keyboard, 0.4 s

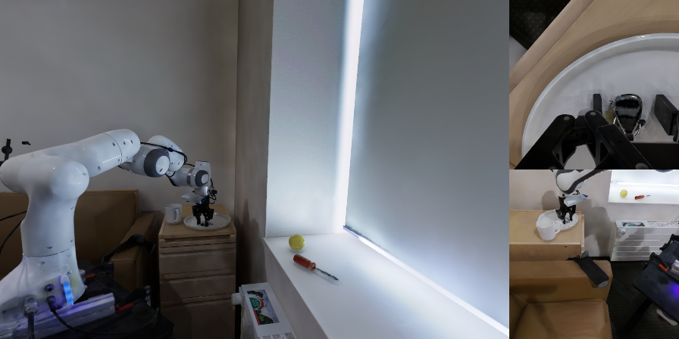R -275 496 1416, -1 100 0, -84 -1 54, 56. Camera 553, 0 13 99, 100 -2 0

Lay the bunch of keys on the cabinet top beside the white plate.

> d2 f1 e1 x8
